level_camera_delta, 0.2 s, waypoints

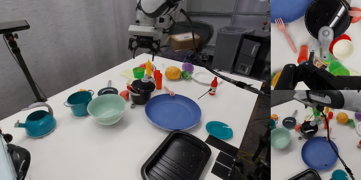R 25 301 746, -9 100 4, -98 -10 18, 88. Camera 509, -3 54 84, 100 5 0

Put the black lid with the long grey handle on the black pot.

R503497498501501499500
